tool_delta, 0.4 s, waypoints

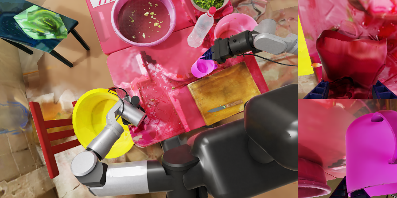R 276 886 318, -57 82 -3, 2 -3 -100, 5. L -67 1007 2, 3 100 -6, 95 -1 32, 57. Camera 1031, 0 99 12, 100 0 0

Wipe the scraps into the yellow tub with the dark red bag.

R500500500500500500495 L501443499501500499459
